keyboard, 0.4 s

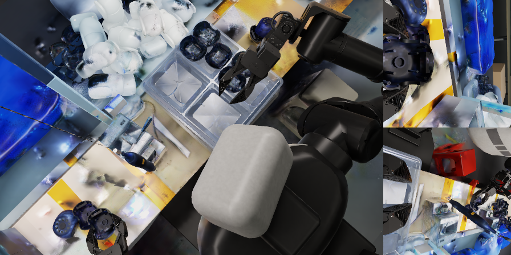R 105 821 245, -53 65 -55, -81 -18 56, 35. L -308 1025 -139, -44 50 75, 86 0 51, 76. Camera 1112, 0 98 18, 100 0 0

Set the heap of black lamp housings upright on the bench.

L> a64 f10 w14 x12
